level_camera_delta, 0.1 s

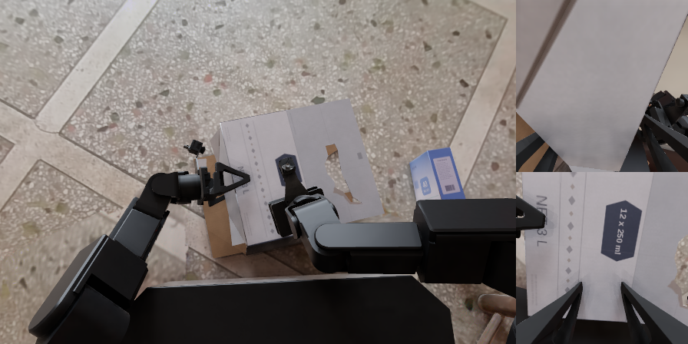R 97 777 116, -10 96 27, 94 0 33, 56. L -13 820 171, 96 24 12, 24 -97 4, 100. Camera 950, 3 97 24, 100 -4 0

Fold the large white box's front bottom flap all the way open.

R500506491497498499501 L487491497501500499500
